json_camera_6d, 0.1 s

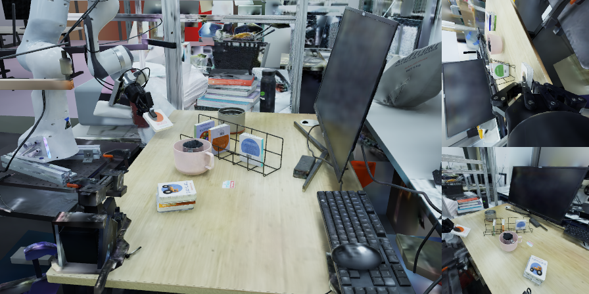R -277 -125 1587, 59 74 -33, -40 62 68, 14. Camera 569, 0 -92 -38
{"arm": {"position": [-0.277, -0.125, 1.587], "rotation": [-0.704, 0.266, -0.658, -0.396, 0.622, 0.675], "gripper": 0.014}}

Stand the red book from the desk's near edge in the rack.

{"arm": {"position": [-0.250, -0.169, 1.515], "rotation": [-0.824, 0.242, -0.512, -0.420, 0.347, 0.839], "gripper": 0.000}}
